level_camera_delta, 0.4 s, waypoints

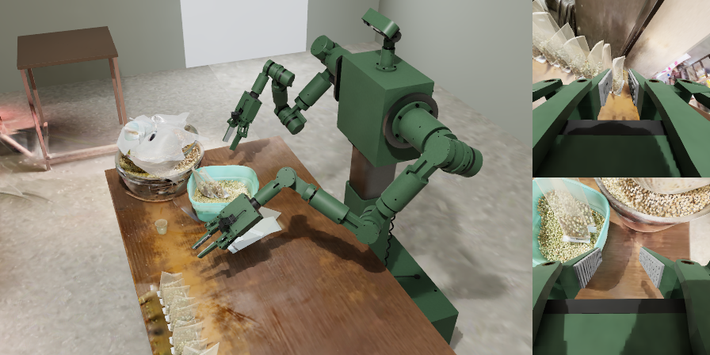R -148 1136 1901, -46 86 -22, -44 0 90, 60. L -201 1130 1262, -76 60 -26, -55 -37 74, 25. Camera 1314, 0 56 83, 100 0 0

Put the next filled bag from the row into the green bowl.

R500500500500500500501 L477533480500496500502
